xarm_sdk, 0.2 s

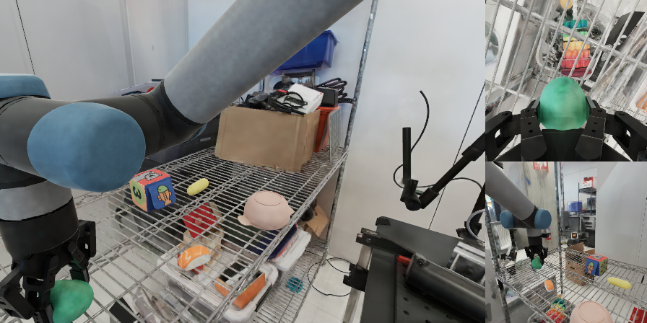R 696 257 38, -1 0 -100, 42 -91 0, 49. Camera 350 332 358, 51 -78 -36, -83 -56 4
arm.set_servo_cartesian([696.3, 257.1, 37.7, -179.9, 0.5, 24.7])
arm.set_gripper_position(488)

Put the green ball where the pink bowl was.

arm.set_servo_cartesian([698.7, 253.0, 61.6, -179.9, 0.4, 24.8])
arm.set_gripper_position(83)
